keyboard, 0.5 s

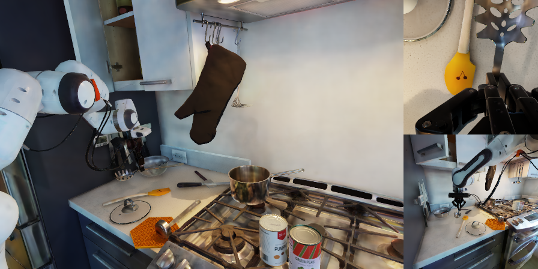R -333 434 1076, 9 100 4, -47 0 88, 10. Camera 564, -2 26 97, 100 8 0

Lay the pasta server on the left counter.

> f57 s2 x10
